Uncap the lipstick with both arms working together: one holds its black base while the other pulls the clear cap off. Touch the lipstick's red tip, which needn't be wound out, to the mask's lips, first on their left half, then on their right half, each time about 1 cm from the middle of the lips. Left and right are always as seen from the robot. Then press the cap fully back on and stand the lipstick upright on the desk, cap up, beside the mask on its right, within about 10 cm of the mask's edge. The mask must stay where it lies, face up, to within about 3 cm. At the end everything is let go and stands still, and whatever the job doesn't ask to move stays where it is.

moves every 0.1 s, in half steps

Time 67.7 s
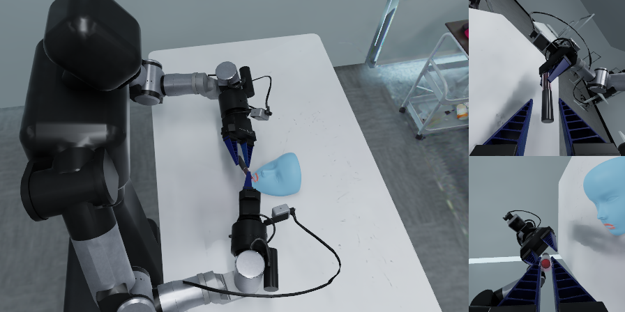C556 R511732393510507599504600492017e447716304 L507734399517516403433430477044e432724472

L497498500501500501484
L496496498500500500484
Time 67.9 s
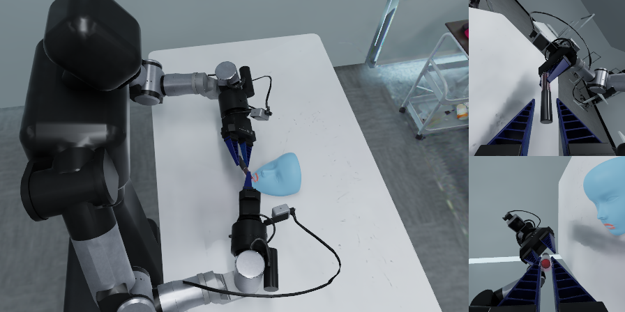C556 R511732393510507599504600492017e447716304 L507733399517516403433429476033e432724472

L497498500500500500463
L499500501500500500471
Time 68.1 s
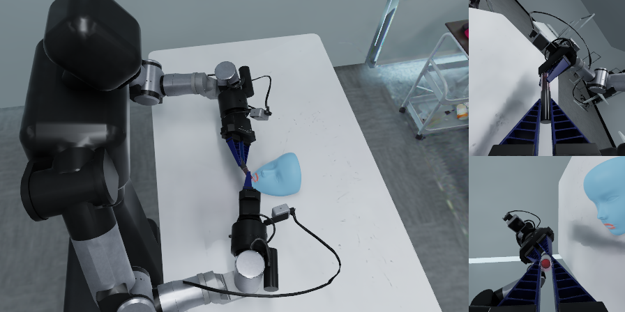C556 R511732393510507599504600492017e447716304 L507733399517516403433429476016e432724472

L499498501500500500484
L499500501500500500484
L499500501500500500484
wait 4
R502502496
